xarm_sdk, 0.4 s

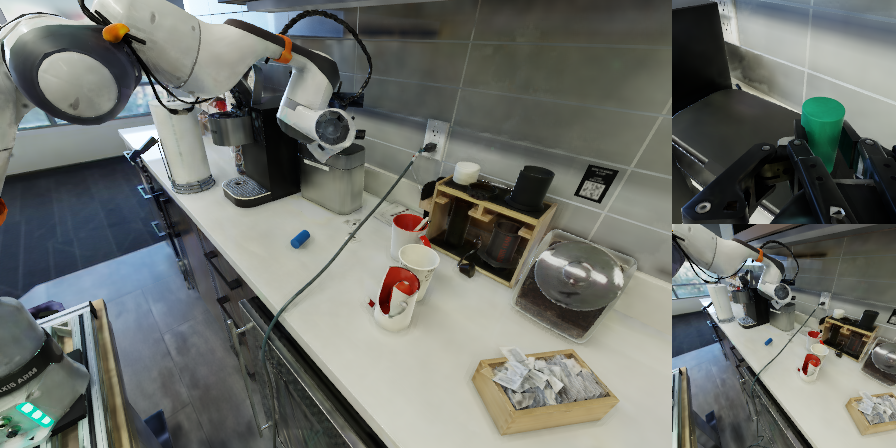R 846 139 262, 66 69 -30, 71 -70 -2, 30. Camera 246 -573 521, 53 65 -54, 78 -62 1
arm.set_servo_cartesian([846.0, 138.6, 262.1, -176.7, -72.6, 42.5])
arm.set_gripper_position(292)

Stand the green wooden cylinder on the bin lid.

arm.set_servo_cartesian([849.5, 137.9, 256.0, -178.9, -73.3, 44.4])
arm.set_gripper_position(58)
